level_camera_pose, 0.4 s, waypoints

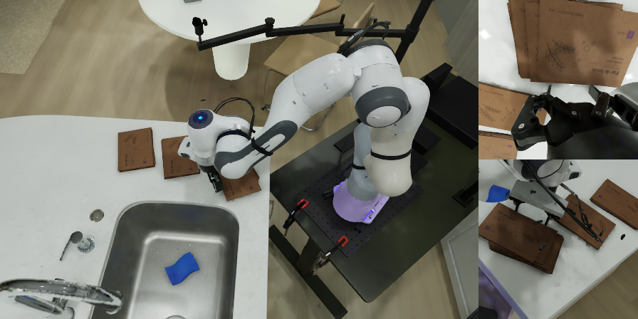R -88 1036 583, 3 100 1, 45 -1 -89, 88. Camera 1039, 0 84 55, 100 -1 0
R478759396503600501545499411088

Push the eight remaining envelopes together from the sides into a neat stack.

R481759396500600500546500411088
